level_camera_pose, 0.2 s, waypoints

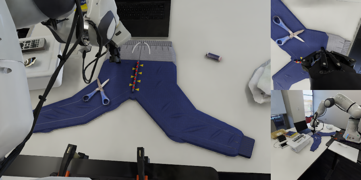R -176 813 644, -1 100 1, 7 -1 100, 1. Camera 850, -11 85 52, 99 13 0
R456703411499600501507499600001

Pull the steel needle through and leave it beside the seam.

R445697411500600500437500578000
